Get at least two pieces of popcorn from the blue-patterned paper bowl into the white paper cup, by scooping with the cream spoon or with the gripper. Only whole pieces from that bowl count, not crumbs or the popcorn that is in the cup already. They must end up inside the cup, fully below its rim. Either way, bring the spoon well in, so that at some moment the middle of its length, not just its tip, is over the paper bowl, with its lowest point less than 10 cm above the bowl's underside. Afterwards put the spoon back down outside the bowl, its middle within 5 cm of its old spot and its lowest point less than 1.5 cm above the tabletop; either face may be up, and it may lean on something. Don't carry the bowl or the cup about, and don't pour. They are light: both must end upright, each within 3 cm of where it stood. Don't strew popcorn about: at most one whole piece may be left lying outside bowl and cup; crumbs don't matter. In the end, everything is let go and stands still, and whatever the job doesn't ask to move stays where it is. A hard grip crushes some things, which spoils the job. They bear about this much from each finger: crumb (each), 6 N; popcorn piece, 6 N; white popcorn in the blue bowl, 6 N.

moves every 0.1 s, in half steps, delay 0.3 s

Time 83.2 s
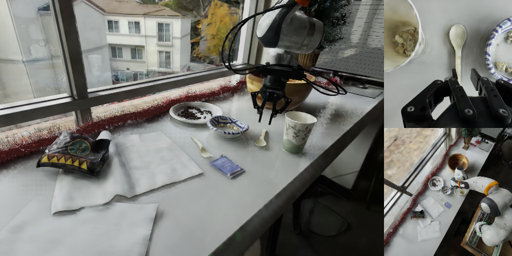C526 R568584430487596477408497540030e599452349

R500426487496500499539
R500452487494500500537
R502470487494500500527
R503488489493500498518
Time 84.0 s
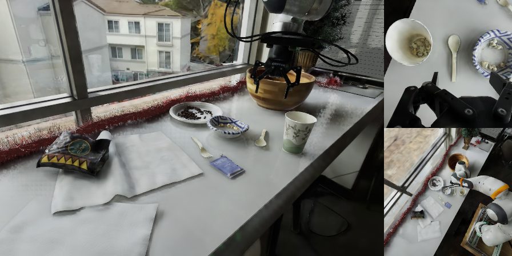C526 R568564429487596477408497539088e599443341

R503496495
R503496497
R502496499
R501496502
R501498504
R502498506
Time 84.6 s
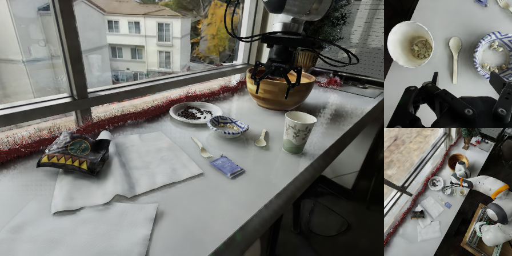C526 R568565427487596475408498539088e599443341

R504500505
R503502503
R505504503
R502504501
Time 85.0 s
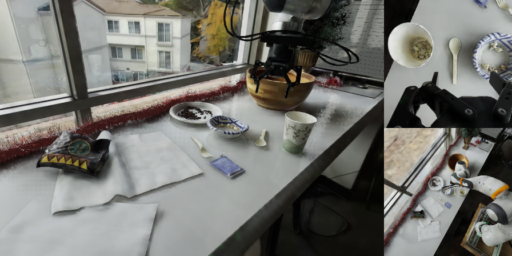C526 R568564428487596475408498539088e599443341

R502504501
R502504501
R501504502
hold
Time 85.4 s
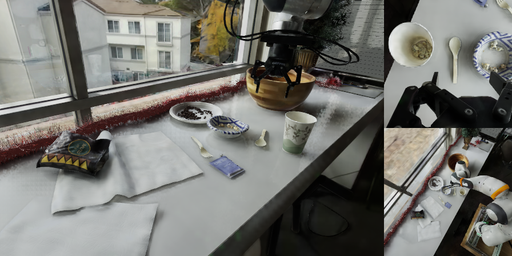C526 R568564428488596475408498539088e599443341

hold
hold
hold
hold
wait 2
